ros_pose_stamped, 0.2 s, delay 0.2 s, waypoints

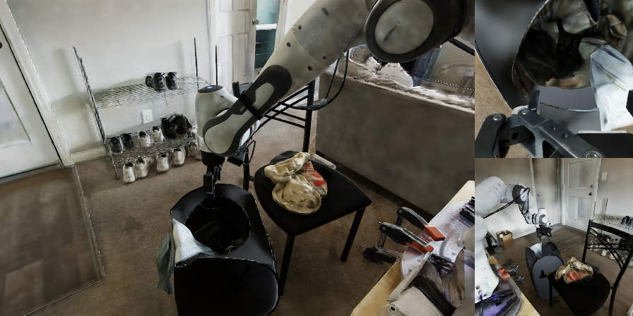R 643 303 -90, 2 -1 -100, -69 73 -2, 88. Camera 73 643 470, 66 -51 -55, -60 -80 1
pose: {position: {x: 0.6432, y: 0.3026, z: -0.0901}, orientation: {x: -0.369, y: 0.930, z: -0.006, w: 0.007}}
gripper: {position: 0.0876}

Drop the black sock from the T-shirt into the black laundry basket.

pose: {position: {x: 0.6285, y: 0.2963, z: -0.0852}, orientation: {x: -0.374, y: 0.927, z: -0.005, w: -0.001}}
gripper: {position: 0.0871}
